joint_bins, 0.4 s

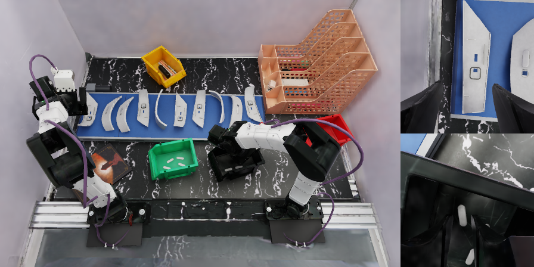R joints 52 99 54 -55 30 110, 205 -137 26, 31 -42 -85, -82 -58 -2, 21. L joints 32 93 65 -19 19 23, 373 486 124, 71 6 -70, 5 -100 -4, 60. Camera -203 36 946, 49 -2 -87, -2 -100 1

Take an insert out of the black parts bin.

128 128 128 128 128 128 64 128 127 127 129 127 128 173
